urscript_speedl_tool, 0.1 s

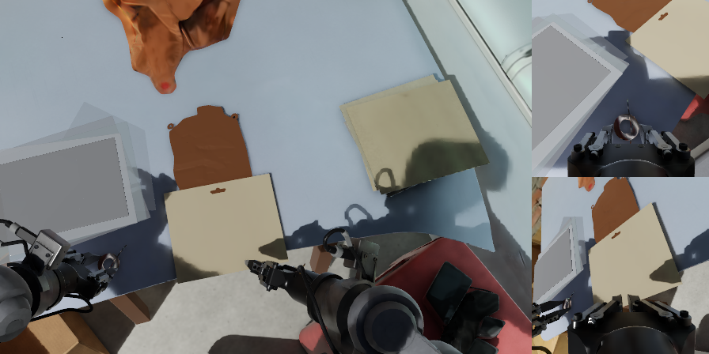R -25 1047 267, -61 67 43, 74 67 -1, 8. L -270 1094 277, 27 88 39, 83 0 -56, 35. Camera 1106, 0 93 37, 100 0 0

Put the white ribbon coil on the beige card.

speedl(in_tool([0.000, 0.000, 0.000, 0.00, 0.00, 0.00]), a=5) # right
rq_move(234) # right
speedl(in_tool([0.108, 0.030, -0.076, -0.12, 0.01, 0.10]), a=5) # left
rq_move(186) # left
